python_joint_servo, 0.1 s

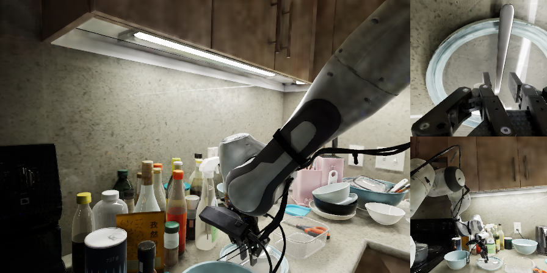R joints 16 36 -6 -102 -15 139 98, 661 78 26, 6 -22 -97, 96 27 0, 29. Camera 165 475 409, 89 -45 -9, -45 -89 3
arm.servo_j([0.277, 0.621, -0.109, -1.779, -0.255, 2.423, 1.705])
arm.gripper.move(0.029)

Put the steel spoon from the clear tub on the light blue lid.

arm.servo_j([0.278, 0.613, -0.109, -1.786, -0.255, 2.421, 1.706])
arm.gripper.move(0.034)
